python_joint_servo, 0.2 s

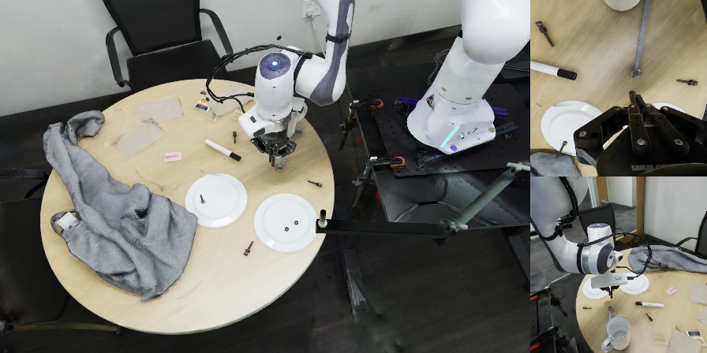R joints -41 42 23 -135 -70 165 -19, 428 -50 96, -1 0 -100, -89 45 1, 7. Camera 546 524 925, -9 -53 -85, -99 16 0
arm.servo_j([-0.721, 0.731, 0.395, -2.352, -1.228, 2.876, -0.325])
arm.gripper.move(0.007)

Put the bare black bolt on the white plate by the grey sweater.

arm.servo_j([-0.654, 0.794, 0.415, -2.244, -1.131, 2.827, -0.197])
arm.gripper.move(0.000)
